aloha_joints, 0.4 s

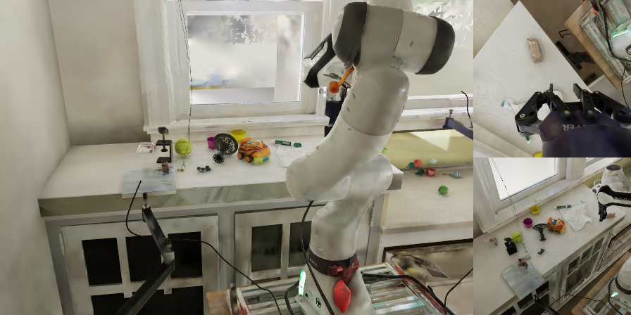R joints 0 -29 -24 -146 -13 117 -58, 351 -171 73, -2 1 -100, -70 72 2, 55. Camera -773 439 523, 91 -23 -36, -24 -97 0
[-0.003, -0.512, -0.415, -2.543, -0.228, 2.041, -1.015, 0.62]

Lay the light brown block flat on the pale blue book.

[-0.017, -0.454, -0.549, -2.487, -0.272, 2.080, -1.255, 0.62]
